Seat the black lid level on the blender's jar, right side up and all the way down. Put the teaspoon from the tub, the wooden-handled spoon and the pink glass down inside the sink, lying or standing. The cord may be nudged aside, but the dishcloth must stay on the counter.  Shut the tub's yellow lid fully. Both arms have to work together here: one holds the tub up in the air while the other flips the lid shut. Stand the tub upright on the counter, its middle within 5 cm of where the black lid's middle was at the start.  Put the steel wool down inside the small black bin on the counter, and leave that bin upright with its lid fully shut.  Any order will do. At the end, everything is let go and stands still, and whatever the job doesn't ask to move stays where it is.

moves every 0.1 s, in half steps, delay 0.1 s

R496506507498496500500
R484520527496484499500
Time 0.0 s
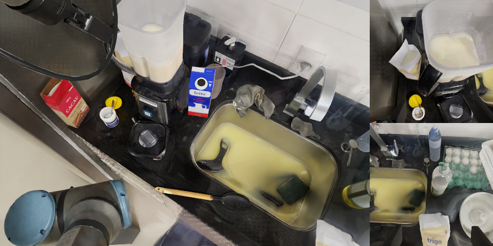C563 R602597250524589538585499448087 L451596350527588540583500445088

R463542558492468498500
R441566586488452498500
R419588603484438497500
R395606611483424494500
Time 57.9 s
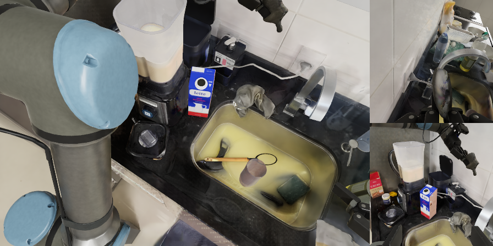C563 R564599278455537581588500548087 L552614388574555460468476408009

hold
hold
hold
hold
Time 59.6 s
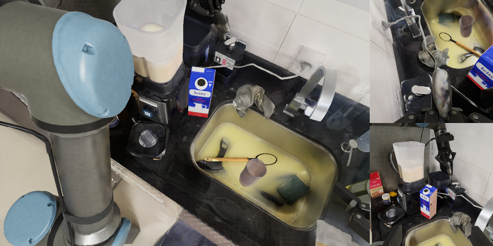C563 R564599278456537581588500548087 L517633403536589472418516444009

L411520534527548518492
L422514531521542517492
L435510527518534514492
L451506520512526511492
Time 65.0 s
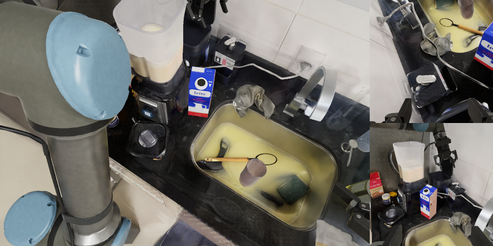C563 R564599278456537581588500548087 L520633407545587483421530446076

L502456527513470478500
L498456528513470478500
L498456528512470480500
L498456530513470478500
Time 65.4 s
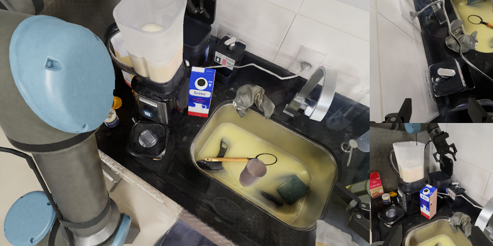C563 R564599278456537581588500548087 L521625412559581500438545436076

L500456531513470478500
L498472518509482488500
L499488506503492495500
hold
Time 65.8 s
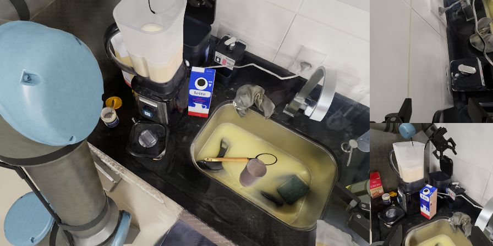C563 R564599278456537581588500548087 L521620416565575512451554432076

hold
hold
hold
L490508508499496506500
L466526527500488518500
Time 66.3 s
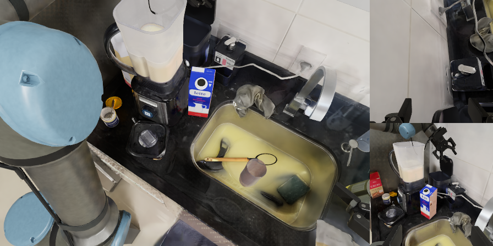C563 R564599278456537581588500548087 L520620416565575513451554431076

L436544550504476531500
L415552562506468540500
L416544558506468538500
L438528542504478528500
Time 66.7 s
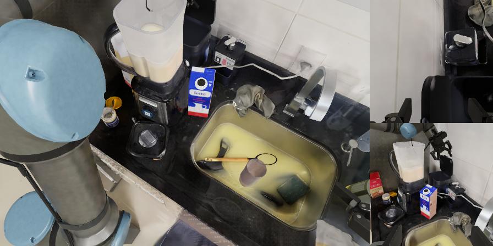C563 R564599278456537581588500548087 L508627424547585523453546425076

L472514519502490511500
L495504505
hold
hold
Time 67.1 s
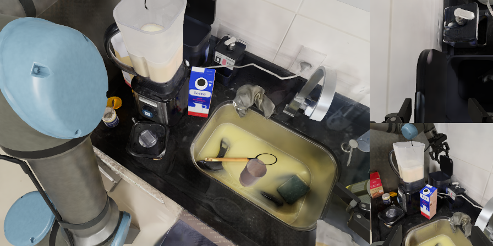C563 R564599278456537581588500548087 L503629428538588527454543422076

hold
L499506487493496503500
L498522453476486505500
L495538409459474510500
L491540379448466512500
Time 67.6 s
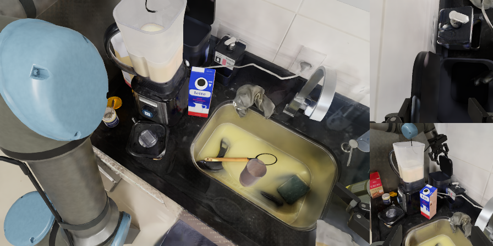C563 R564599278456537581588500548087 L502633420533592518460531414076

L487534379452468514500
L490522412465476511500
L495510458484490507500
L498502489
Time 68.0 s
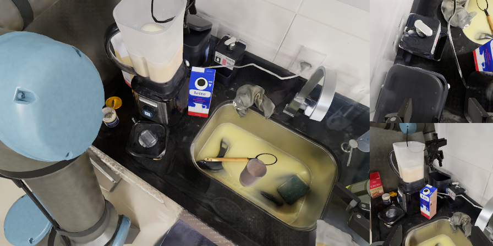C563 R564599278456537581588500548087 L500638404525597500473507404076

hold
hold
hold
hold
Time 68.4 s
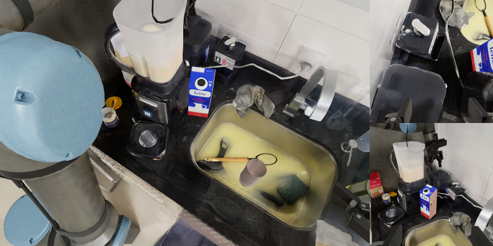C563 R564599278456537581588500548087 L500638404525597500473507404076

hold
L525506481500500502500
L586518430496502509500
L656534361494506517500
L697544302495508523500
L692548277499508524500
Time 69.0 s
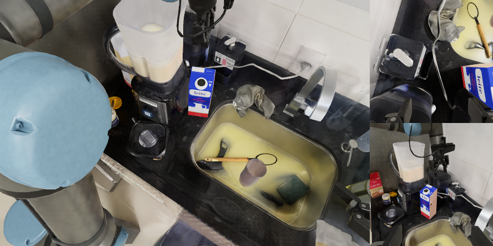C563 R564599278456537581588500548087 L524642382516599497469502405076

L656542292503506523500
L598530353503504515500
L541516431503502507500
L508508483
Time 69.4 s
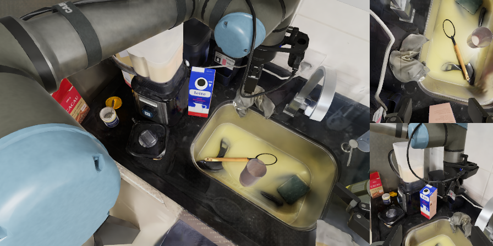C563 R564599278456537581588500548087 L545647354506600499467501406076

L498504500
hold
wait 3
L475498481501500506500
L410496434505502524500
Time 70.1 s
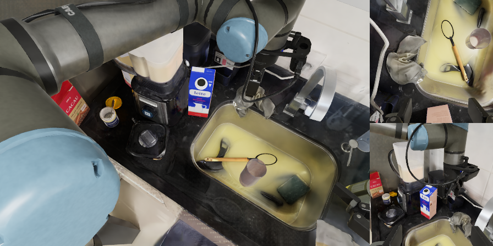C563 R564599278456537581588500548087 L544648353505600499466501406076

L329492380514504542500
L277492355519508553500
L283492368522510552500
L343496412515508536500
